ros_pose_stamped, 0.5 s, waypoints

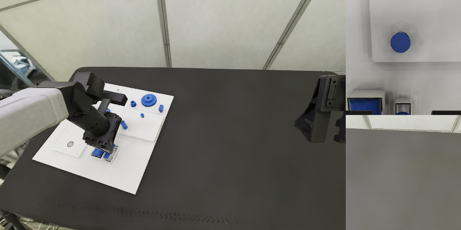R 338 -246 237, 76 1 -65, 2 -100 0, 73. L 356 247 48, 15 -4 -99, -26 -97 0, 12. Camera 161 7 526, 57 8 -82, 4 -100 -6
right_pose: {position: {x: 0.3375, y: -0.2465, z: 0.2375}, orientation: {x: -0.909, y: -0.007, z: -0.418, w: 0.002}}
right_gripper: {position: 0.0735}
left_pose: {position: {x: 0.3563, y: 0.2467, z: 0.0479}, orientation: {x: 0.989, y: -0.129, z: 0.078, w: 0.011}}
left_gripper: {position: 0.0116}

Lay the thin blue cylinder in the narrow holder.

right_pose: {position: {x: 0.3375, y: -0.2465, z: 0.2375}, orientation: {x: -0.909, y: -0.007, z: -0.417, w: 0.002}}
left_pose: {position: {x: 0.3558, y: 0.2470, z: 0.0375}, orientation: {x: 0.990, y: -0.125, z: 0.066, w: 0.009}}
left_gripper: {position: 0.0000}
